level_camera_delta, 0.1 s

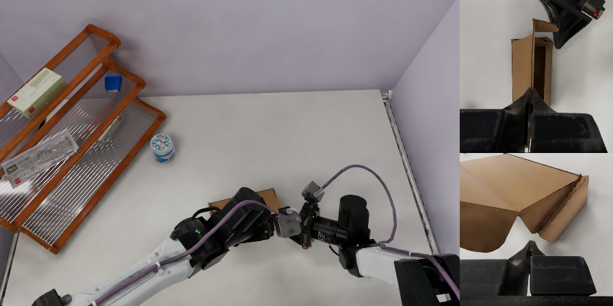R 146 882 238, -86 35 37, 50 43 75, 0. L 60 777 232, 56 71 42, 23 35 -91, 2. Camera 918, 1 89 46, 100 -1 0

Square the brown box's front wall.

R500500500 L501483501514498497498
